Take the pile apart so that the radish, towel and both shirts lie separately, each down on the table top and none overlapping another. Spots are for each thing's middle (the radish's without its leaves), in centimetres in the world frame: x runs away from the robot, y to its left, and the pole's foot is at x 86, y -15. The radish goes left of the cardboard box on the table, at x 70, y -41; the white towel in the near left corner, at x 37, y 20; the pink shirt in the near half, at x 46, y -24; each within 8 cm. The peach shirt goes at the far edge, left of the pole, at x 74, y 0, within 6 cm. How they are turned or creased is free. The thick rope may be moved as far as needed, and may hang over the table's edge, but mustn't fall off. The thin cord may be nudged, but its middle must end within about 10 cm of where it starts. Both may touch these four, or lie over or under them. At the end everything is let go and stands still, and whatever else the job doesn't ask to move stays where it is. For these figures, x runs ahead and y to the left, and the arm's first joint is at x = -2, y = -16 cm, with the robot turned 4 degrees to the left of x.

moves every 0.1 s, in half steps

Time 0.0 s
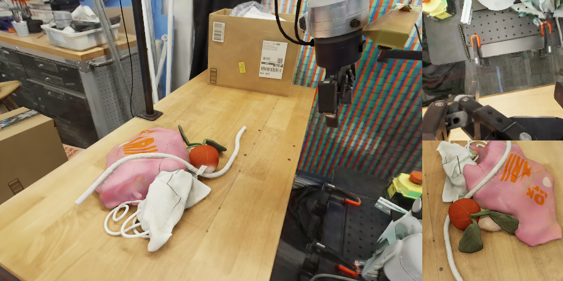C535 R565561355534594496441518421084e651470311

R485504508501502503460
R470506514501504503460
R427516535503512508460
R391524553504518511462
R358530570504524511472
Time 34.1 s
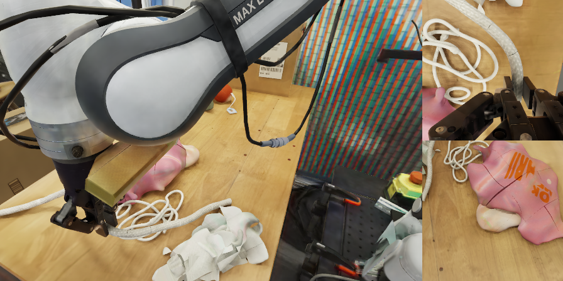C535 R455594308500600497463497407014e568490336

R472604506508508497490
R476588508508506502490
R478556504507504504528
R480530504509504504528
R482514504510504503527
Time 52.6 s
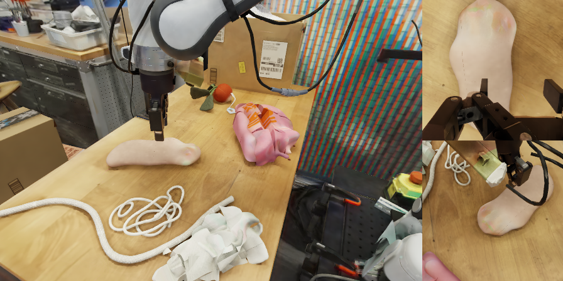C535 R467587374499600501505501400064e580482350

R501498489
R500500496
hold
R501502503
R501502503
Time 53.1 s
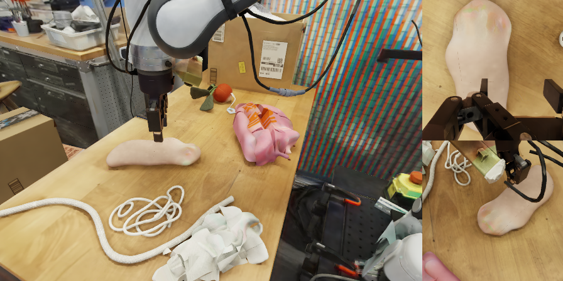C535 R467587373500600500504500400064e580483350

hold
hold
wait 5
R502518501500498500500
R502534501500496500500
R504580497500490500500
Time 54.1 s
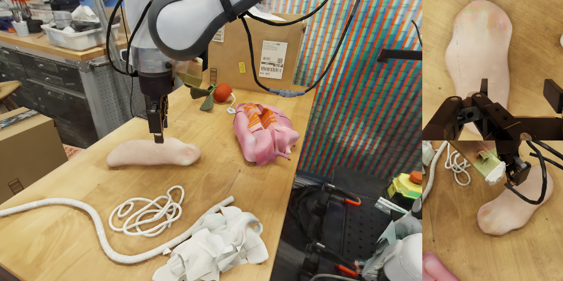C535 R468589373501600500504500400064e579484351

R504622496500486500500
R502632496499486502500
R500626496498488504500
R497596501500490504500
R497570505502492505500
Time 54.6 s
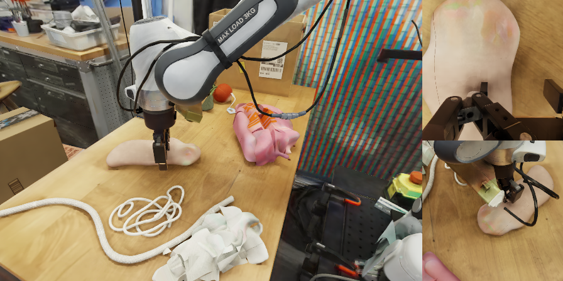C535 R468609372502600499508499400064e573490355

R499538506502494505460
R499516506503494504460
R500506504503494504460
R504508497501494503460
R504512496501496503460
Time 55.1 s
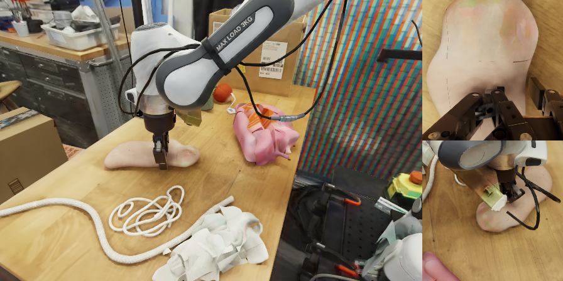C535 R467612373501600500509500400027e572491356

R507514495499496502468
R509516496499496502477
R512520499500496500486
R513508497500496500490
R510488494500496500490
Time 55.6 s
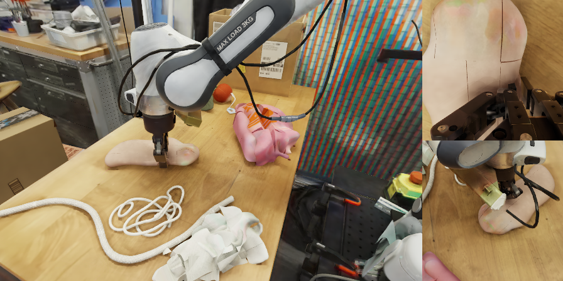C535 R467612372501600500510500400009e572491355

R509458487500498500490
R511428479
R513416475
R514412471
R515430474
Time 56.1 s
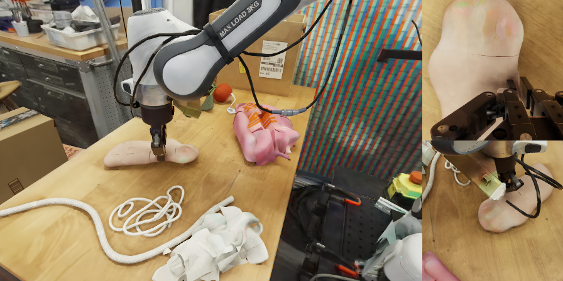C535 R466604371500600502510502401009e574488353

R518452478
R518472482
R517480484
R514482485
R512480486
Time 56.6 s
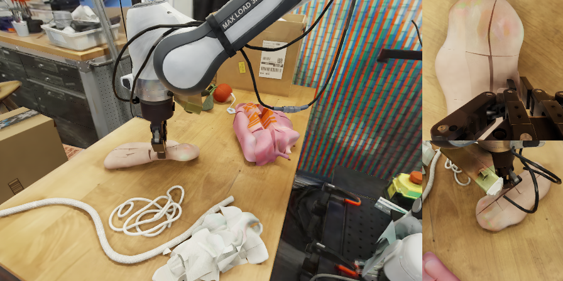C535 R467602370500600501510501400009e576486352

R511478487
R509482491
R505488494
R504496497
hold
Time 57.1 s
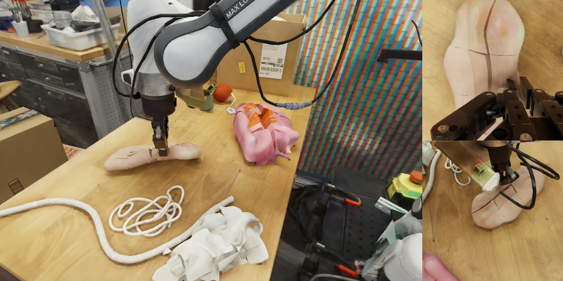C535 R469599369501600500510500401009e578484351

R499506502
R497506501
R495504502
R495504502
R495502502
R495502502
R495502502
R495502502
R495502502
R495502502
R495502502
R495502502
R495502502
R495502502
R495502502
R495502502
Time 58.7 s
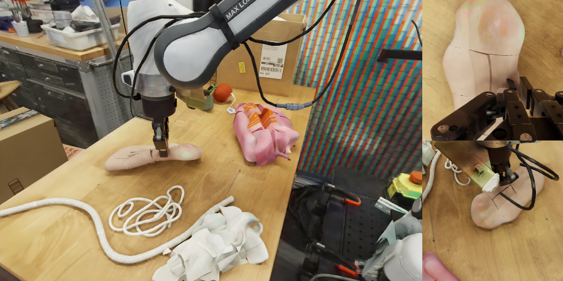C535 R469599369501600500510500401009e577485351

R496502503
hold
R487500516500500504490
R478500529500500509490
R456500565498502517490
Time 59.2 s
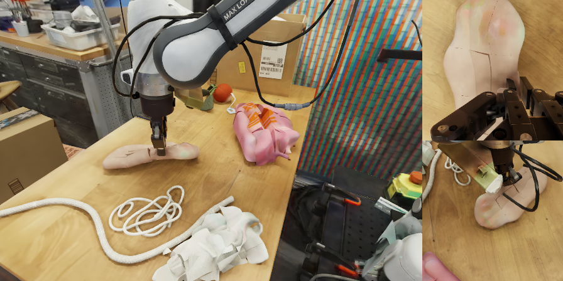C535 R467599370499600500510500401009e577485352

R436502596497502523490
R432514600496504525490
R432530591496502525490
R451552549495502518490
R467566512497500510490
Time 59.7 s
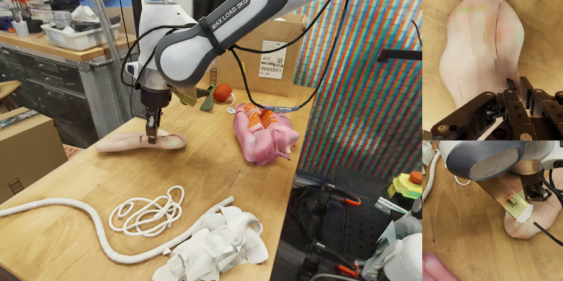C535 R457603387484599500507501400009e574492359

R481564488
R489556481
R491532487499498502540
R495514493502498501540
R497506496502498501540
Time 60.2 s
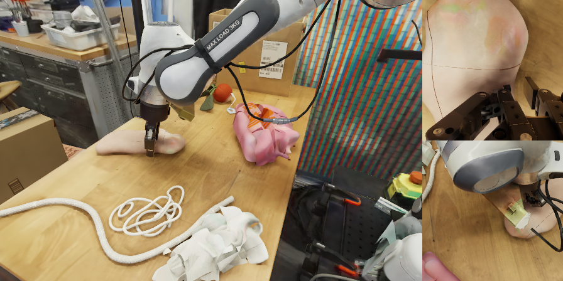C535 R455611385483599498508499400024e571496361

R497504496502500501539
R498502499502500501530
R498502499502500501521
R500500500502500501512
hold
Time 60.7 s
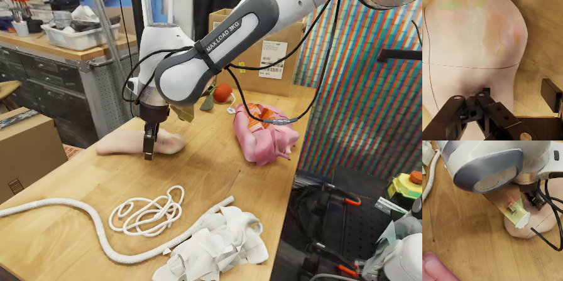C535 R455612385483598498508499400059e570496360

hold
hold
hold
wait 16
R504482500
R507468499
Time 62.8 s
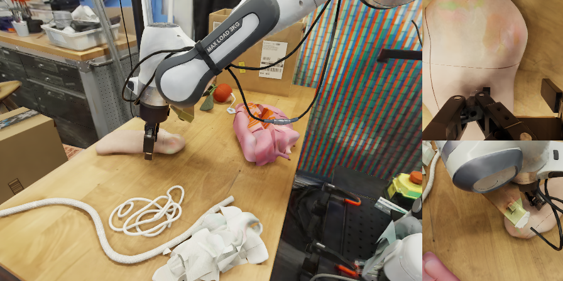C535 R455611385482598499508500400059e571495360

R516424499
R525388499
R545360482498504490525
R564346461495508484525
R579360428492516476521
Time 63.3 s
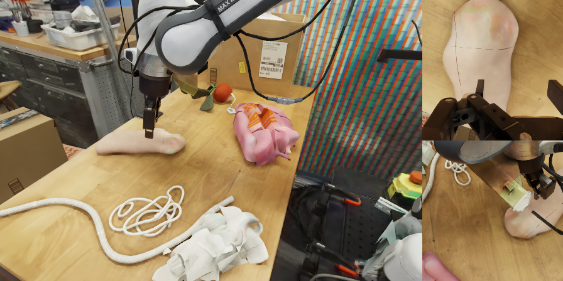C535 R459590385485599503505504400076e578486355

R589382404491522469512
R577420409492520471500
R559450422491516478500
R535478448491510487500
R520496470491506491500
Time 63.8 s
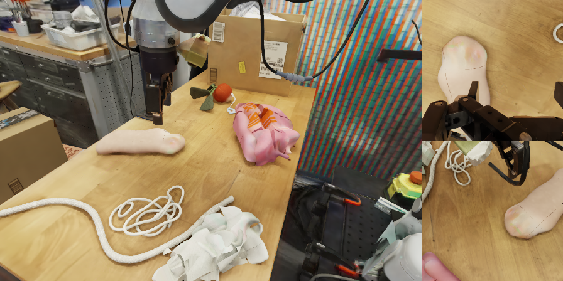C535 R469575374497600504495504400084e585478347

R510504480490502493500
R506506483489500495500
R504504484491500496500
R502502483490500497500
R498502486492500498500
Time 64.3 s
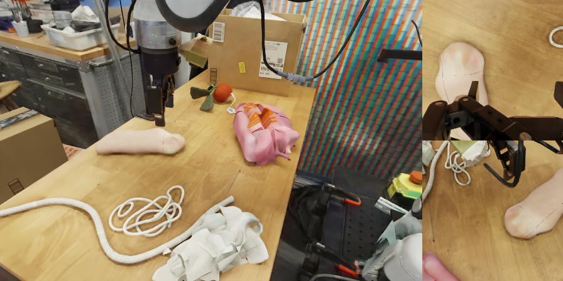C535 R471576373500600502493502400084e586478347

R496500489494498499500
R496500494
R495500497
R494498499
R493498501
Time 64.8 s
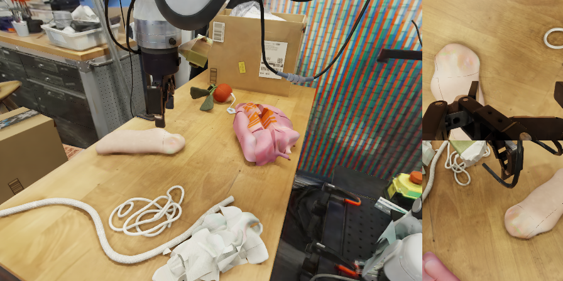C535 R471576371500600500494500400084e585478347

R495500502
R496502503
R496504503
hold
hold
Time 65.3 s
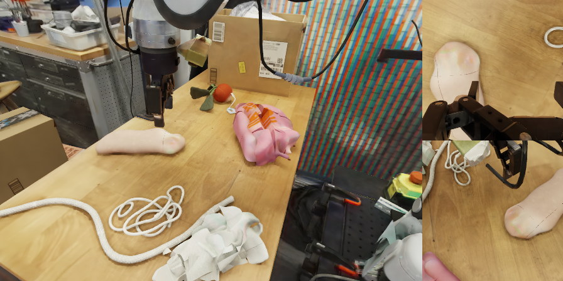C535 R470576372500600500494500400084e585478347

hold
hold
hold
hold
hold
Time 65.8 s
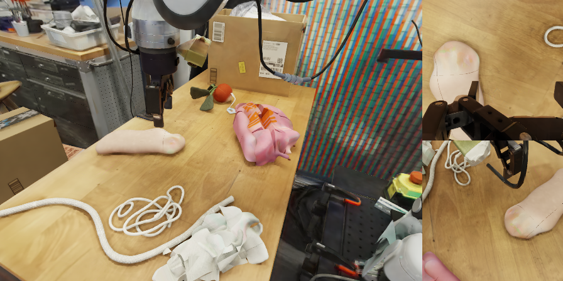C535 R470576372500600500494500400084e585478348

hold
hold
hold
hold
hold
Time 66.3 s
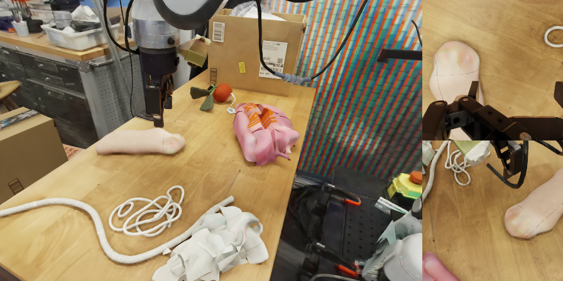C535 R470576372500600500494500400084e585478348

hold
hold
hold
hold
hold
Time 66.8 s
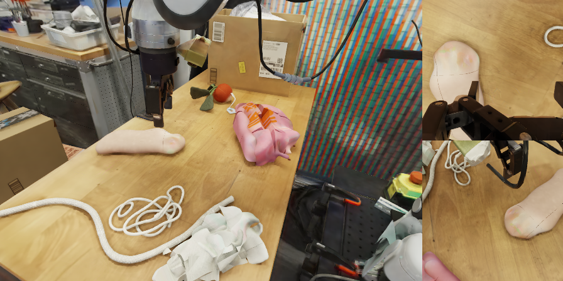C535 R470576372500600500494500400084e585478348

done
